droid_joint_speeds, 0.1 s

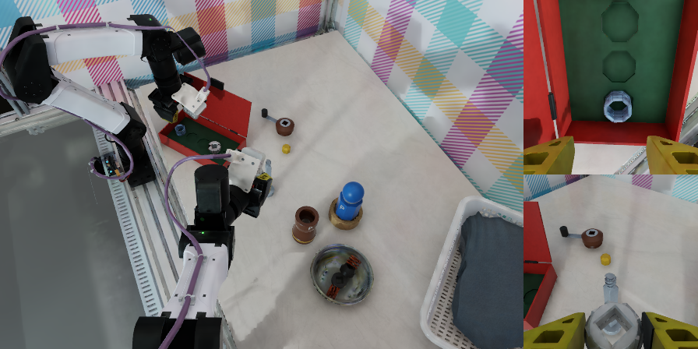R joints 65 74 35 15 23 11, 226 11 175, 72 58 -38, 63 -78 0, 33. L joints 8 58 42 -69 2 65, 149 323 93, 7 -2 -100, -83 -55 -5, 43. Camera 46 -413 865, 23 50 -83, 91 -42 0

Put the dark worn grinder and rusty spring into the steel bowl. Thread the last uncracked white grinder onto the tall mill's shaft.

[0.00, 0.00, 0.00, 0.00, 0.00, 0.01, 0.71, -0.04, 0.03, -0.09, 0.11, -0.12, -0.07, 0.54]
